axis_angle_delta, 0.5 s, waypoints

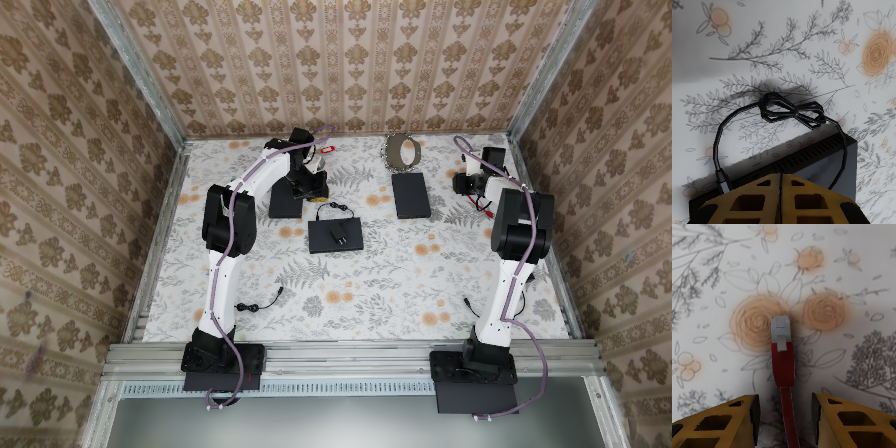R 552 -354 23, 62 10 -78, 16 -99 0, 29. L 448 77 75, 4 -46 -89, -2 -89 46, 0. Camera -161 -9 975, 50 5 -86, 4 -100 -3

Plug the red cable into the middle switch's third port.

right position: 1.4 0.6 1.5; rotation: 0.10 -0.87 0.48 6.4; gripper: 2.9
left position: -0.2 -1.0 -0.9; rotation: -0.46 0.89 -0.06 2.6
